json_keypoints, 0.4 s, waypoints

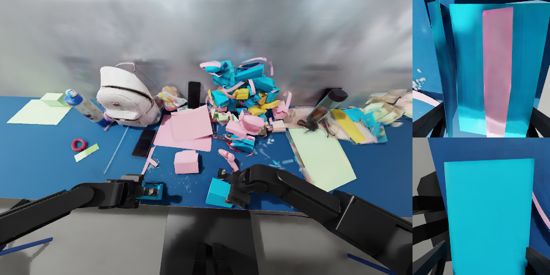R 286 -69 42, -16 43 -89, 91 -29 -30, 69. L 298 295 35, 20 -2 -98, -98 3 -20, 68. Base. Camera 218 26 602, 50 0 -87, 1 -100 0
{"right": {"points": [305.3, -120.2, 149.0, 245.8, -56.0, 55.6, 326.9, -81.6, 28.9]}, "left": {"points": [273.7, 297.2, 152.5, 254.6, 296.4, 26.1, 341.0, 294.1, 43.8]}, "base": [0.0, 0.0, 0.000]}

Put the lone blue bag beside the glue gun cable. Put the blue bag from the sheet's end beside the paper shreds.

{"right": {"points": [306.9, -119.6, 149.0, 248.7, -55.8, 55.0, 328.2, -80.8, 29.3]}, "left": {"points": [273.4, 296.1, 151.9, 255.4, 295.0, 25.7, 339.5, 292.8, 42.9]}}
